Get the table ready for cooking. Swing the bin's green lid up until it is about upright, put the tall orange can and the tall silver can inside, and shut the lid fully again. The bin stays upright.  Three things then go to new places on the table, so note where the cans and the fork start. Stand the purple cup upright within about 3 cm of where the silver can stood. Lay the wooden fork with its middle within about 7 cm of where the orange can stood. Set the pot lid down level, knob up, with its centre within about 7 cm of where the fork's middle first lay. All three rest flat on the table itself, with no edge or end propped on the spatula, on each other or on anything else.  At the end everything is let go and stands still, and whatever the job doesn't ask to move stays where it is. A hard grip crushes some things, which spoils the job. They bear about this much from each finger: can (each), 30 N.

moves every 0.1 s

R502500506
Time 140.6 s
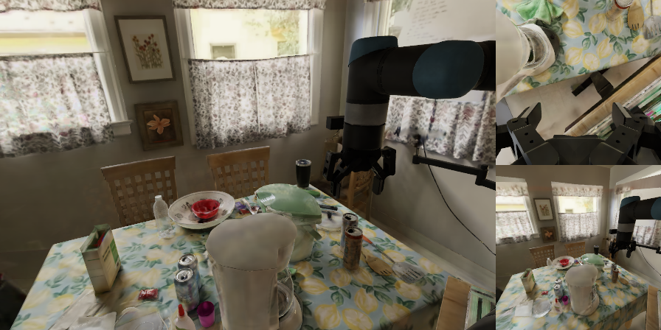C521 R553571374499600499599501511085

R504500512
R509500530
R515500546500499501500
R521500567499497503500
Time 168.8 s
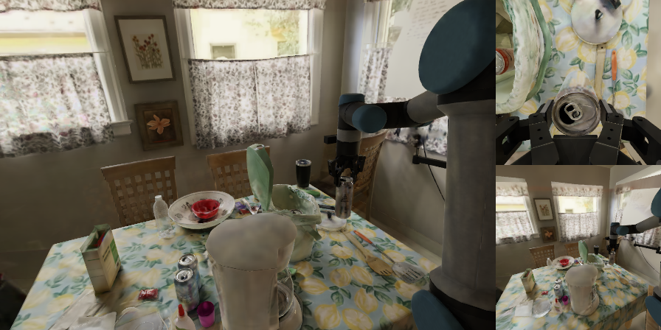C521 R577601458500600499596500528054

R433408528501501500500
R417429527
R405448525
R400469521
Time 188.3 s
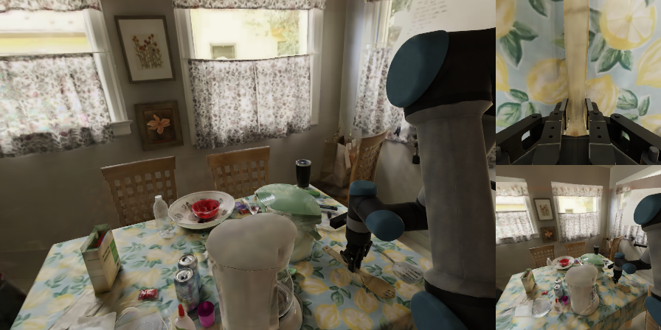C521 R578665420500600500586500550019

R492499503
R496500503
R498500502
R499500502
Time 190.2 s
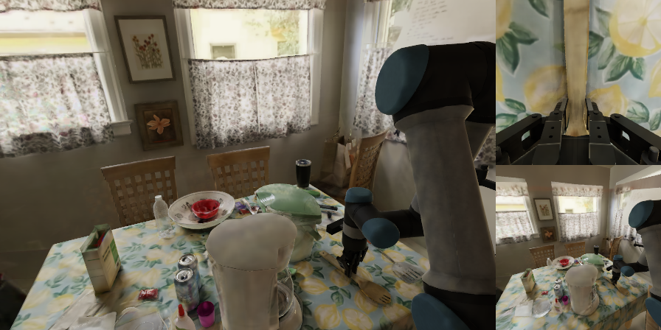C521 R576671421500600500586500551022

R500503500500500500527
R500502499500500500522
R500501499500500500507
hold
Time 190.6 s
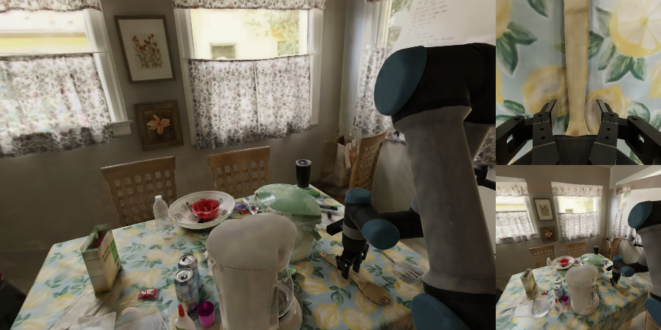C521 R576672421500600500586500551046

hold
hold
R500493499
R500486499
R500474494
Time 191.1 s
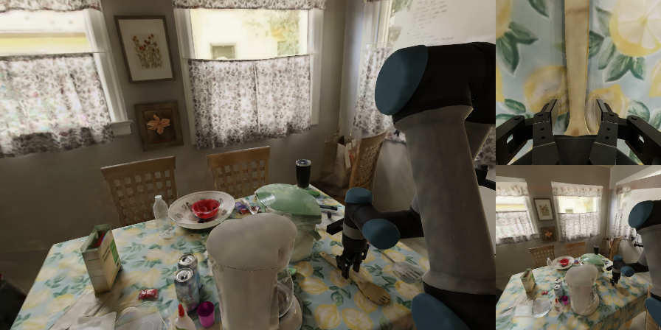C521 R576671421500600500586500551046

R499465490
R497447479500503499478
R494432469501505499478
R490414468502512498478
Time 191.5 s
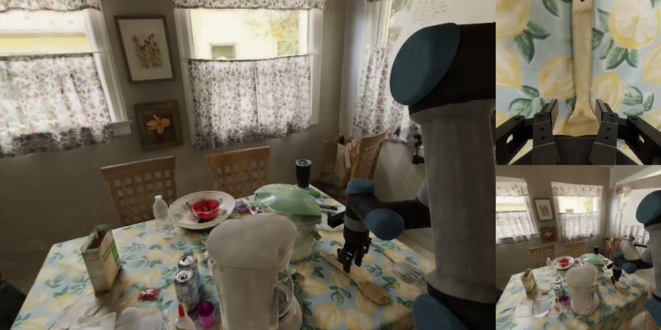C521 R575659417500600500587500549040

R486401469503518497490
R479393481504526496490
R473388492505532495500
R460390503506538494500
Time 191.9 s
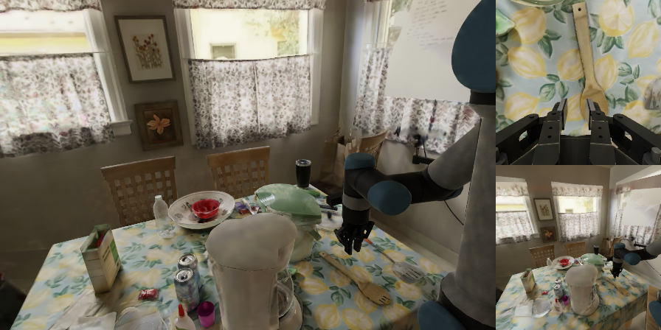C521 R570636411504600502595496532024

R448392510507542493500
R433401510508546493500
R421408508508549492500
R410419502509552492500
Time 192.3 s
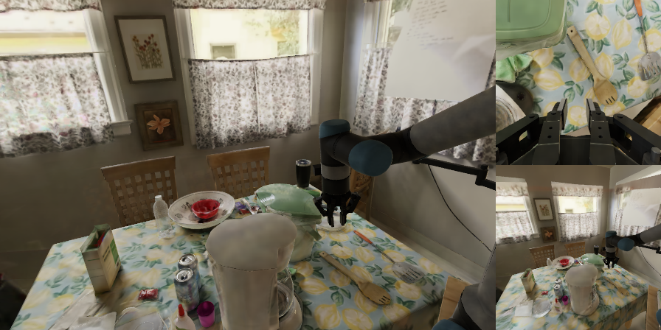C521 R556612414511599505599489495024

R402427496509555491500
R397436490510557491500
R393443485510559490500
R390450479510561490500
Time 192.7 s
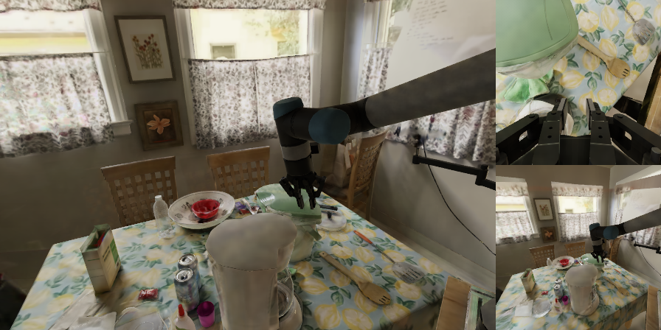C521 R532597413521598504586484451024

R386455475511563490500
R383462471511564489500
R381468468511566489500
R379478465511566489500
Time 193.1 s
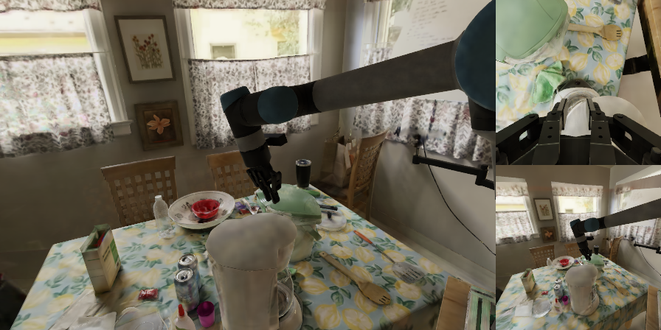C521 R506588408530595499550483415024

R378486462511566489500
R379502459510565489500
R381515457510563490500
R391536456509560490500
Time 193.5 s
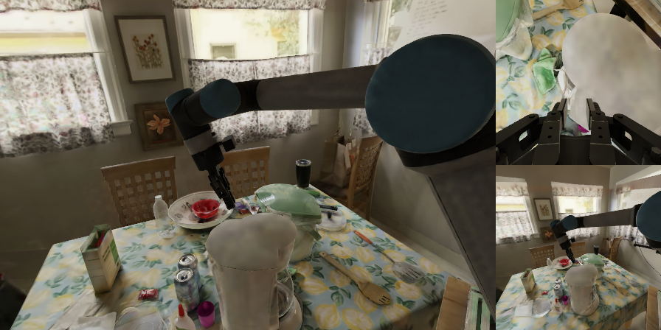C521 R477588400535593489499489401024

R401552457509557490500
R418572460508553491500
R433586462508550492500
R451599467507546493500
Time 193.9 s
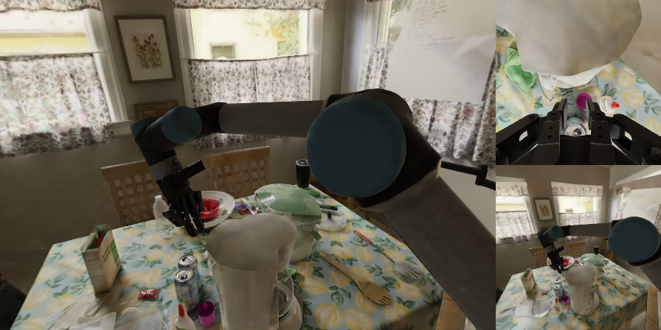C521 R456603391535592479454497411024

R465607471506543493500
R479610476505537494500
R490612480504533495500
R499602484503524496500
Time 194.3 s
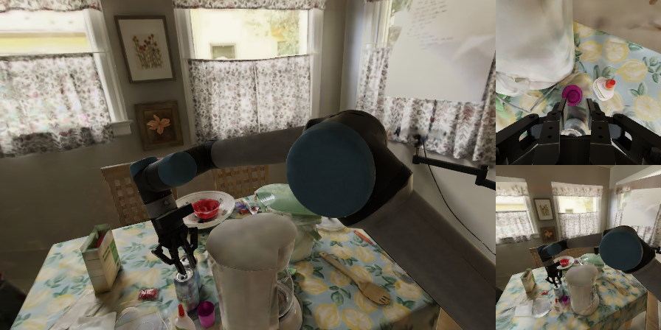C521 R449629385531591473428504430024

R504591487502517497500
R507577490502510498500
R509566492501506499500
R508551494501503499500
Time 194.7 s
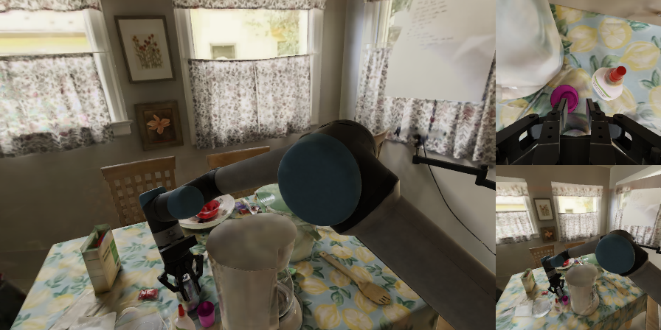C521 R451649382530591471421506439024

R507540496
R505526497
R503516498
R502509499
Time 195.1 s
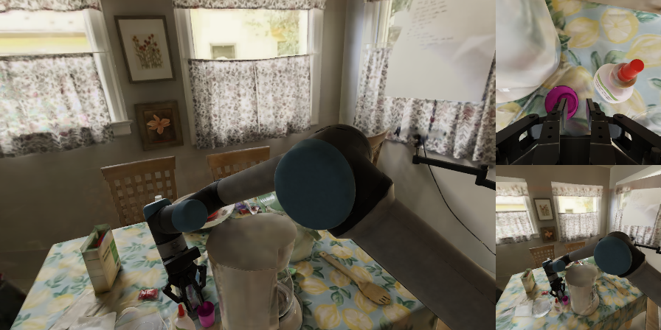C521 R452656381530591471421507440024

R501505499
R501503500
hold
hold
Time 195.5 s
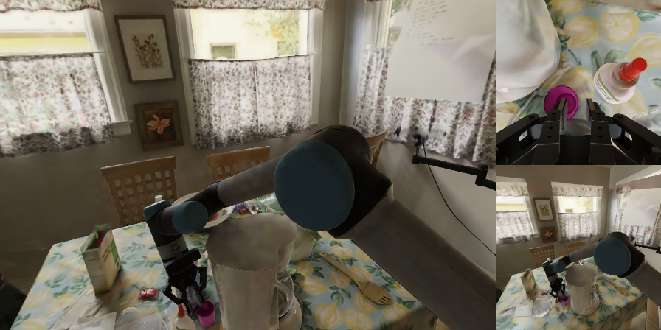C521 R452657381530591471421507440024

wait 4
R502503498
R503507497
R504512497
R504516497
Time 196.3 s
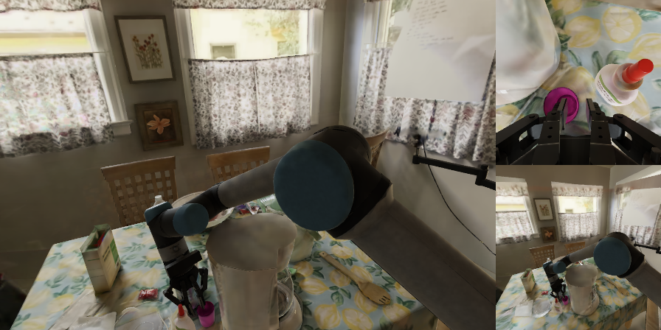C521 R453659381530591471421507440024

R503517497
R503516498
R502512498
R501508499
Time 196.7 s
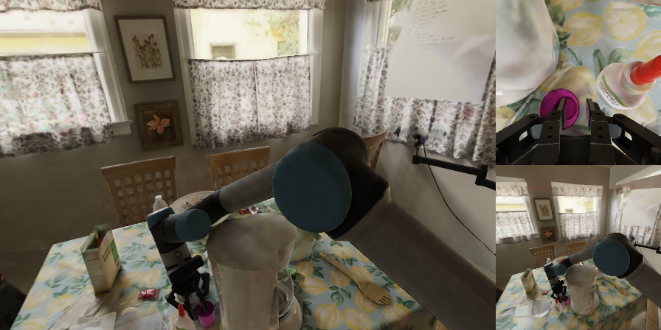C521 R454662380530591471421507440024

R500504499
R500502500
hold
hold
hold
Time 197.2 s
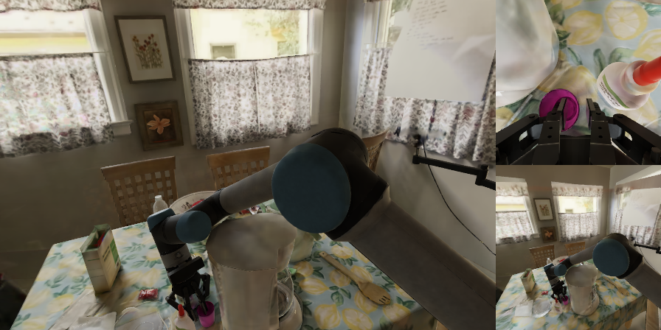C521 R454663380530591471421507440024

R499500500500500500476
R499500500500500500476
R499500500500500499476
hold
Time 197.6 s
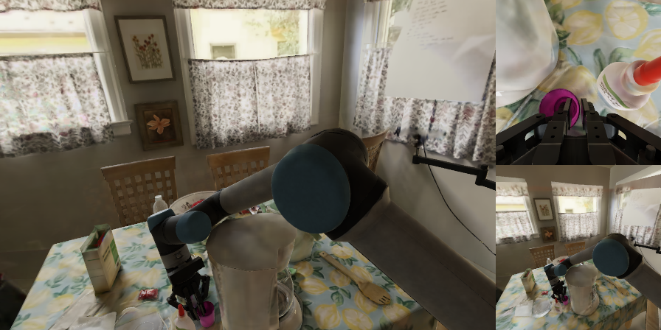C521 R454664380530591471421507440009

R499499500500500500488
R499499500500500500494
R500499500500500500494
R500499500500500500494
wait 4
R499494501
R498488501
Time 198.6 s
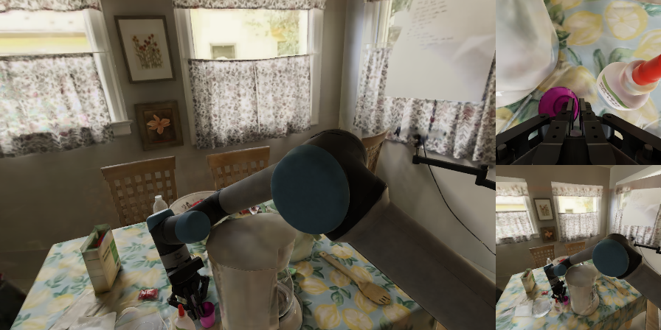C521 R454663380531591471421508440006

R497480502
R495473503
R494467503
R493462504
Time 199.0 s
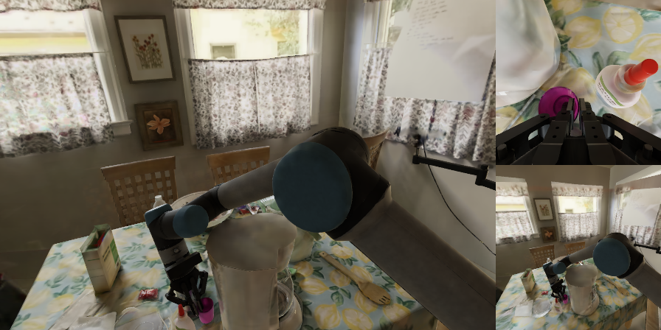C521 R453659380531590471421508440006

R491447506501502501494
R490433508501504501494
R489414514501507501494
R490399519500509501494
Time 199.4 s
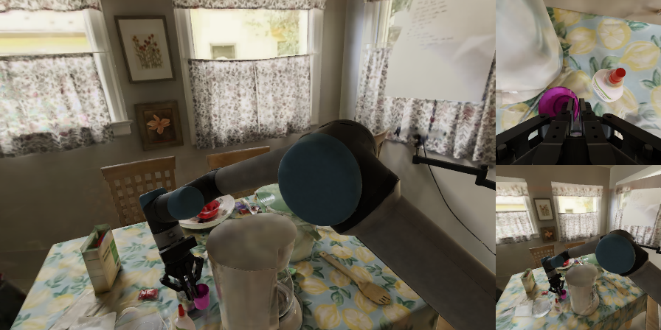C521 R451645382530591470419508442006

R495390528500512501494
R500385535500514501494
R510388546500515500494
R519392555500517500494
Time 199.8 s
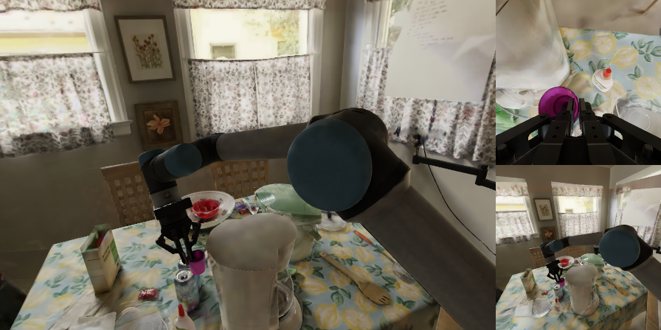C521 R450619390527591467413508451006

R534404566500518500494
R546415573501519501494
R561431577501520501494
R572444578501521501494
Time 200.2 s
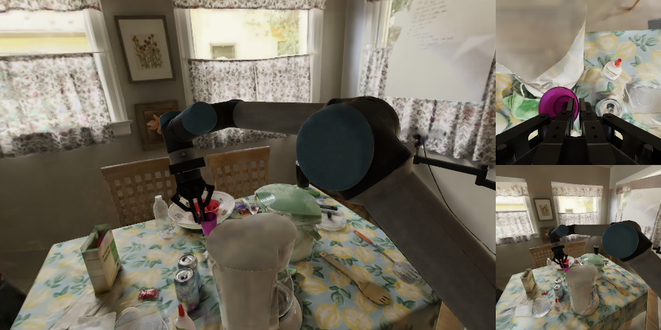C521 R460599406522591464407508464006

R584457574501522501494
R593467569500523500494
R601476560500523500494
R607481553500523500494
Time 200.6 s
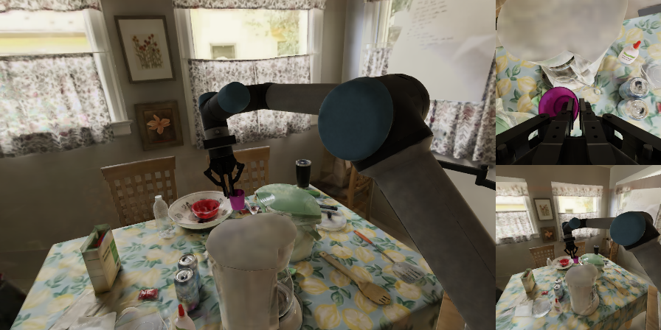C521 R482590423515591460402508482006

R612488546500523500494
R614493541500524500494
R616499537500524500494
R617504534501524500494
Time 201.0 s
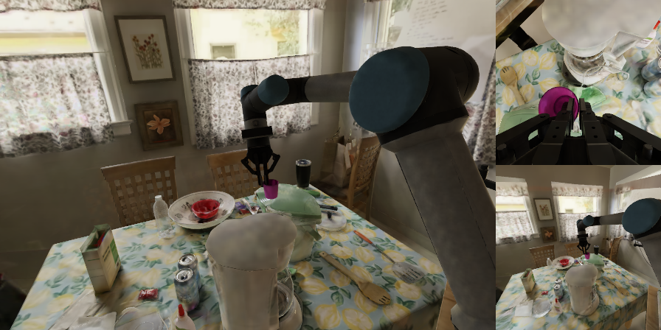C521 R509588434507591458400508501006

R616510534501523501494
R615515535501523501494
R613523537500522501494
R610530540500522500494
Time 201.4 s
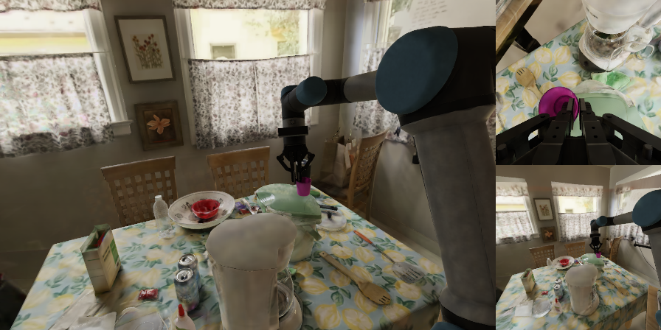C521 R536592442498591458402508520006

R604542542500521500494
R599552543500520500494
R587567541501519500494
R578580539500518500494
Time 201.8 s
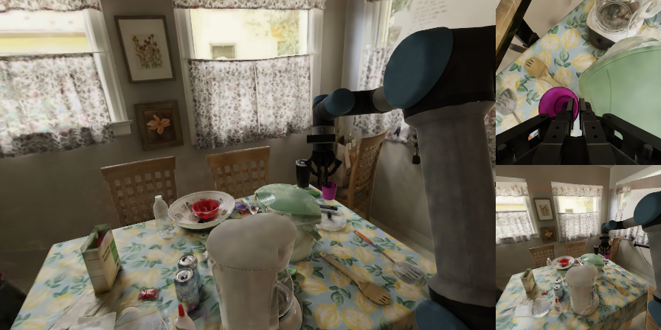C521 R559604452491591459407508537006

R564594533500516500494
R552604528500515500494
R539608520500513500494
R528609515500512500494
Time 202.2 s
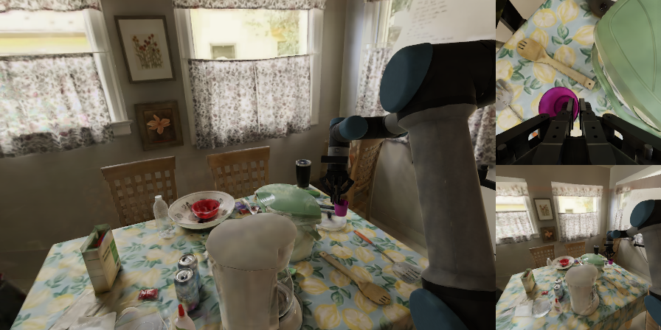C521 R573627460486591461413507548006

R519598509500509500494
R512587505499506500494
R508567501499504500494
R505551499
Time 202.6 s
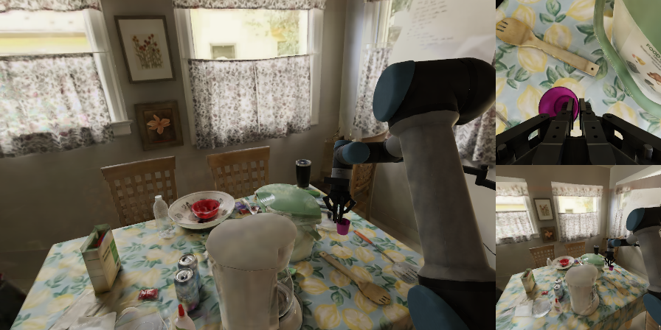C521 R576647462484591462416508553006

R503533498
R502520498
R501512498
R501507498
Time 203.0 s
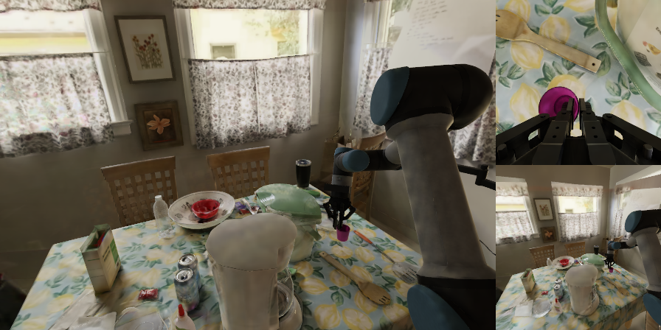C521 R577653462484591462416508554006

R501504499
R501502499
hold
hold
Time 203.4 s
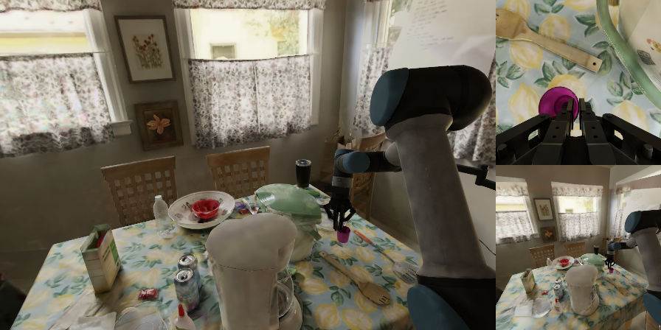C521 R577655461484591461416508554006

hold
R500498500
R500498500
R500498500
hold
R500498501
R500498501
R501504503
R502510505
R502516505
R502522505
R501523504
R501522503
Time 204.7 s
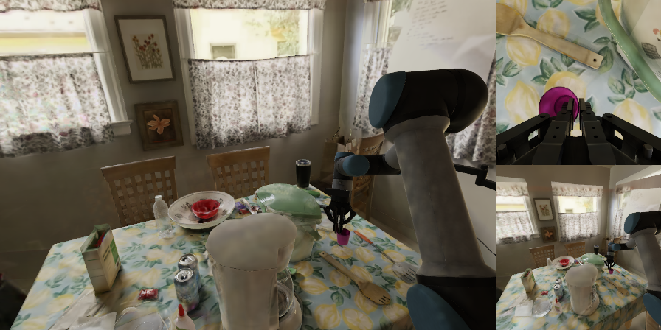C521 R577658462484591461416508554006

R500517502501500500518
R500513502501500500518
R500509501500500500518
R500507500500500500518
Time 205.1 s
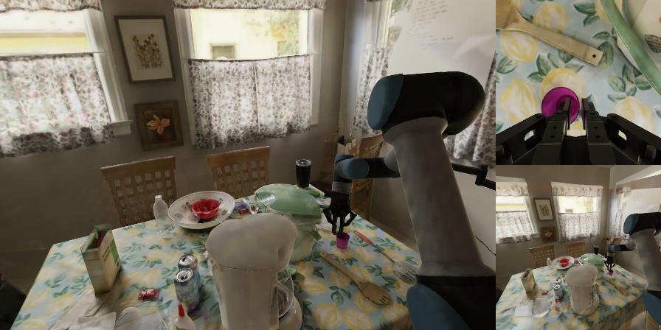C521 R577661463484591462416507554019

R500506499500500500510
R500505499
R500504499
R500503499
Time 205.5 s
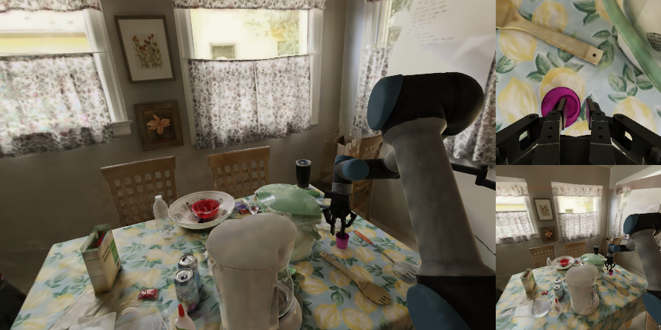C521 R577662462484591462416507554024

hold
hold
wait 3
R500493500
R500486500
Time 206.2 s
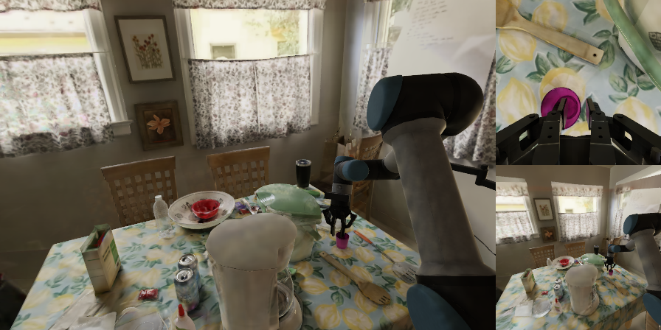C521 R577662462484591462416507554024

R501476501
R501466502
R504455512502501499526
R507447521505501498526
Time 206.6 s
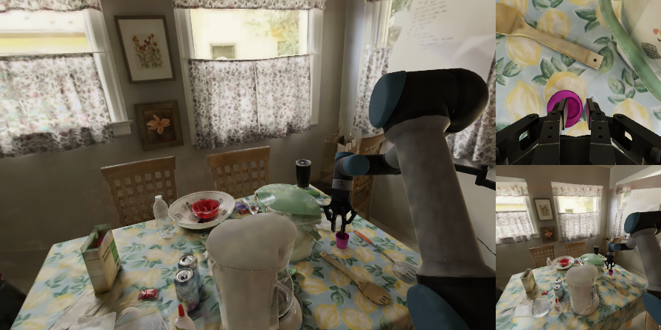C521 R578656462484591462416508554024

R509443542510503495526
R510440559516504493526
R509455580521506490514
R507470596525508488500
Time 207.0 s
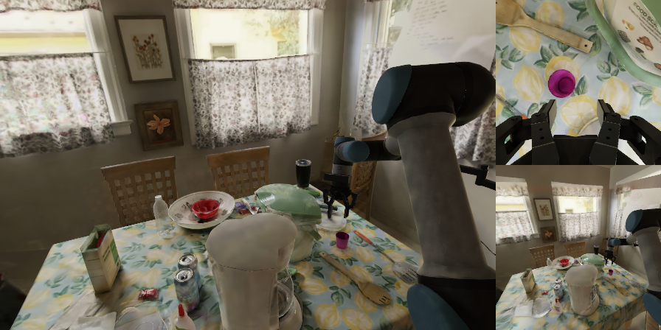C521 R580645474488595472418506557050

R504494597526508488500
R502516593525508488500
R500531573521506491500
R499541554517505493500
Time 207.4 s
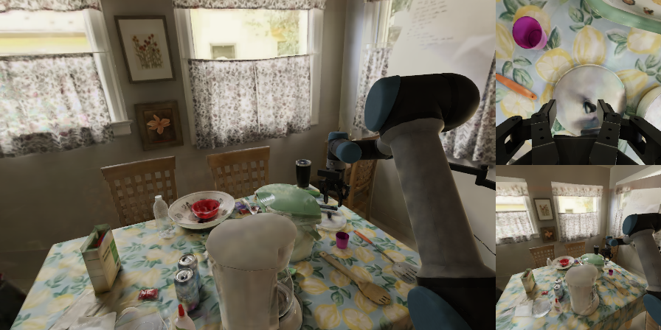C521 R582647495496600491422502563050

R499538535511503495500
R499532521507502497500
R499521512504501498500
R499512507
